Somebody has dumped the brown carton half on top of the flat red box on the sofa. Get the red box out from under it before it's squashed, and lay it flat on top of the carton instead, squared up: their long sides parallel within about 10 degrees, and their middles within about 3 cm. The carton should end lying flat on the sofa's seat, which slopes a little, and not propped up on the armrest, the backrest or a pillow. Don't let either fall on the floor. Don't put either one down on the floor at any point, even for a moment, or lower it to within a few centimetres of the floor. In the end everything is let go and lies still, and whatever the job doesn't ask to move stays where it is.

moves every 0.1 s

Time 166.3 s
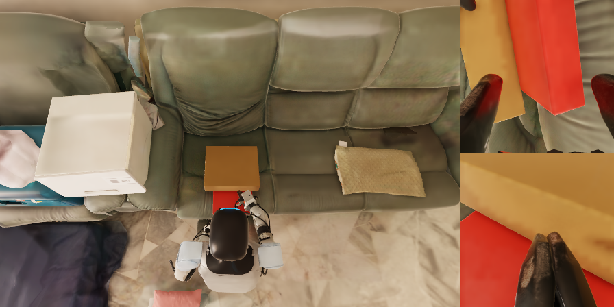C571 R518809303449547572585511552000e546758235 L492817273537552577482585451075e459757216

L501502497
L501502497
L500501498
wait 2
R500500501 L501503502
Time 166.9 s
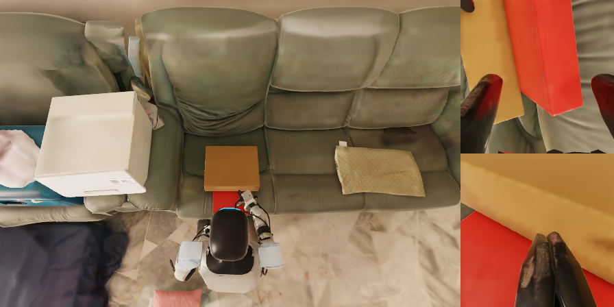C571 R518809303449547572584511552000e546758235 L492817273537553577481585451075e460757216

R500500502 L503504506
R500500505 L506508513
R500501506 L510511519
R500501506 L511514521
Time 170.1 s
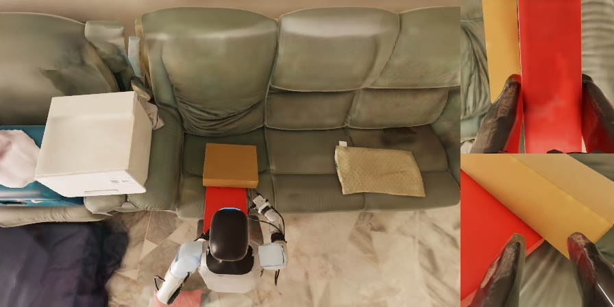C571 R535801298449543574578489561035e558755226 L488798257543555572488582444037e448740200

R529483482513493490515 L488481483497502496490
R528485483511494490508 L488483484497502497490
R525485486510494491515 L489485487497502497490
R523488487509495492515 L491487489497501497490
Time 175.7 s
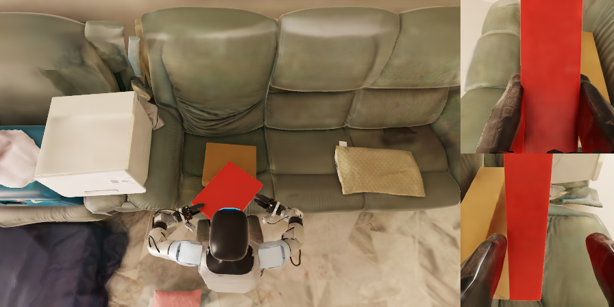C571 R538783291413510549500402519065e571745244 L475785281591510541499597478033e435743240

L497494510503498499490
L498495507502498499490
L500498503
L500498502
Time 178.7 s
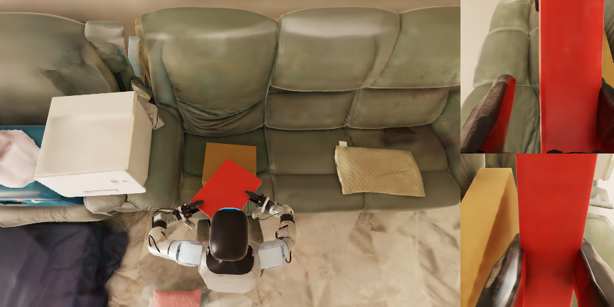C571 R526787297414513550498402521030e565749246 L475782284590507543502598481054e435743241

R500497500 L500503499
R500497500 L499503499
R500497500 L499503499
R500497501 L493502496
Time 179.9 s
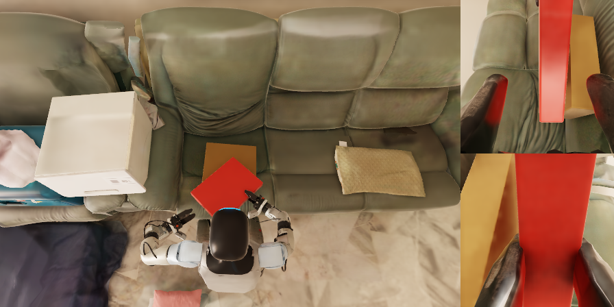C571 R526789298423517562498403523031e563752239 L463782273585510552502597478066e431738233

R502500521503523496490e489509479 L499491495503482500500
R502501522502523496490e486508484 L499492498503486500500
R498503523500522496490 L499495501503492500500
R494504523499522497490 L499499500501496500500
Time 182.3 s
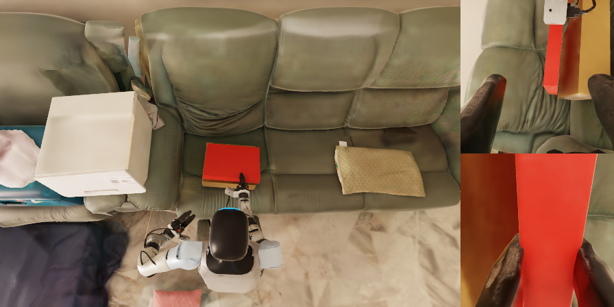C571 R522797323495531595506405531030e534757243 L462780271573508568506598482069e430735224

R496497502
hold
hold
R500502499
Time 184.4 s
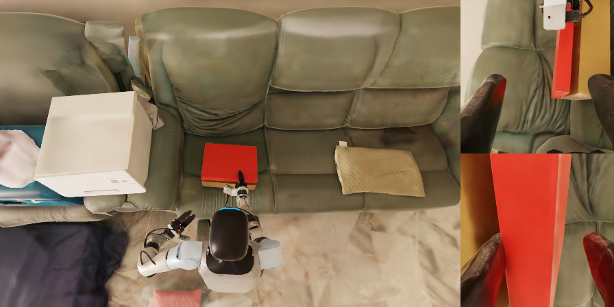C571 R520803322493548587508413549061e534756244 L462780271573508568506598482069e430735224

R504495469
R509487469500499500500
R513483472500497500500
R526476478500494500500
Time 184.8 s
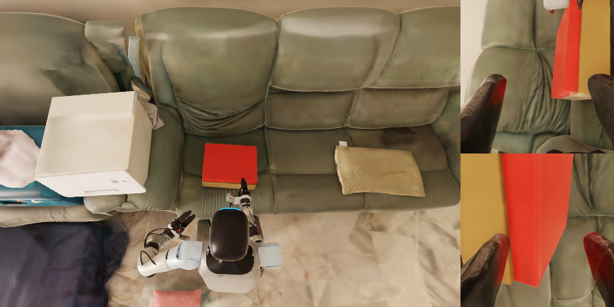C571 R524799311492548587507413549061e537758231 L462780271573508568506598482069e430735224

R536471483499492500500
R533474489499492501500
R526480491498494502500
R516492494498498502500
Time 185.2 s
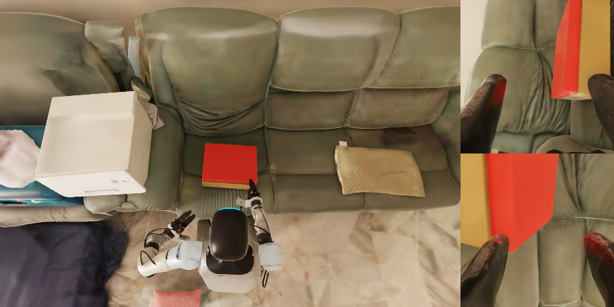C571 R533790308484547587501412548061e547758224 L462780271573508568506598482069e430735224

R511500495497500501500
R506505495497502501500
R505506495496502500500
R506506495497502500500
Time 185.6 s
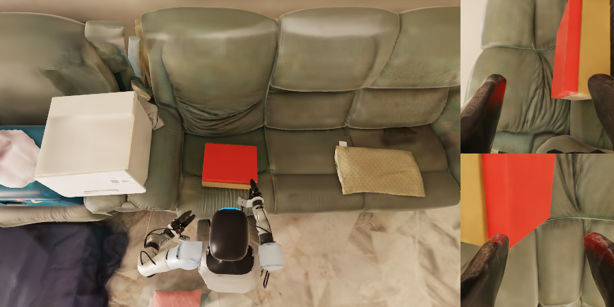C571 R534789308483547587502412548061e548757224 L462780271573508568506598482069e430735224

R507506495496502500500
R505505496
R503503498
R502502498
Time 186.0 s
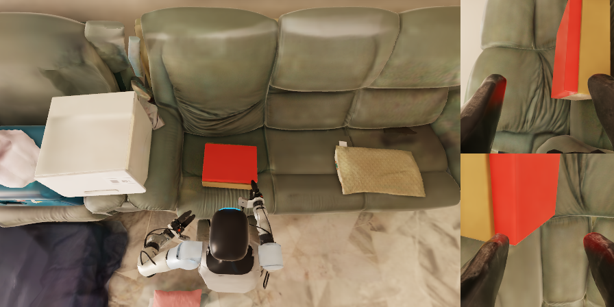C571 R535790307483549586503413550061e548757223 L462780271573508568506598482069e430735224

R501501499
hold
hold
hold
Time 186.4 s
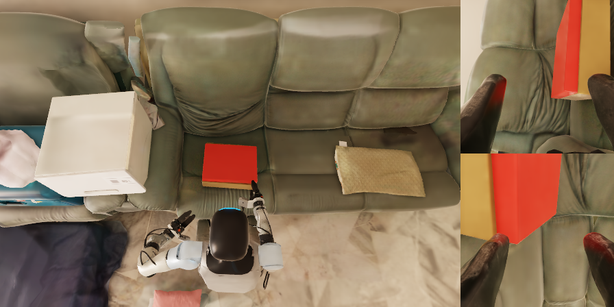C571 R536790307484549585503414550061e548757223 L462780271573508568506598482069e430735224

hold
hold
hold
hold
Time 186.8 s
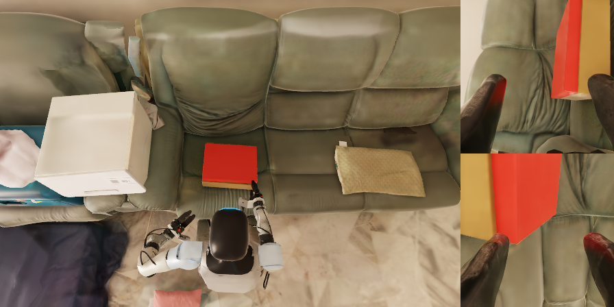C571 R536790307484549585503414550061e548757223 L462780271573508568506598482069e430735224

hold
hold
hold
hold
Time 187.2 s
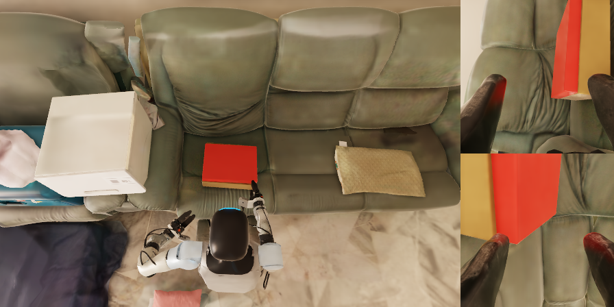C571 R536790307484549585503414550061e548757223 L462780271573508568506598482069e430735224

hold
hold
hold
hold
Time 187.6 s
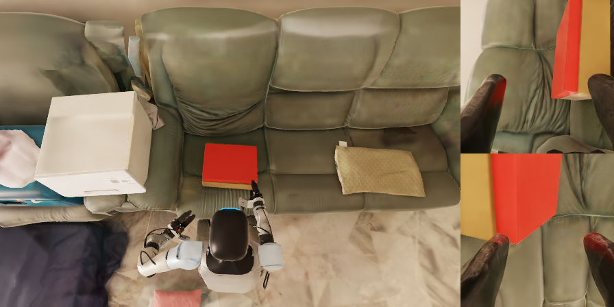C571 R536790307484549585503414550061e548757223 L462780271573508568506598482069e430735224

done
